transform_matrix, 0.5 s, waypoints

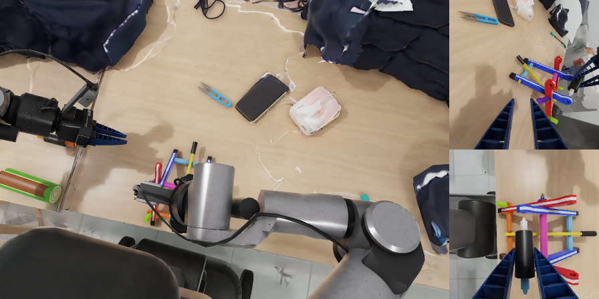R 207 -10 140, -2 32 -95, 100 6 0, 27. L 321 185 128, 11 -85 -51, -61 -46 65, 23. Camera 189 -120 911, 21 6 -98, 26 -97 0
right matrix: -0.057 0.998 -0.019 0.207 0.946 0.060 0.318 -0.010 0.318 0.000 -0.948 0.140; gripper: 0.027
left matrix: 0.787 -0.607 0.112 0.321 -0.235 -0.463 -0.854 0.185 0.570 0.646 -0.508 0.128; gripper: 0.023

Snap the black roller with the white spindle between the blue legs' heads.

right matrix: -0.056 0.998 -0.020 0.207 0.946 0.059 0.317 -0.010 0.318 -0.001 -0.948 0.140; gripper: 0.000
left matrix: 0.705 -0.702 0.107 0.305 -0.311 -0.440 -0.842 0.202 0.638 0.560 -0.528 0.138
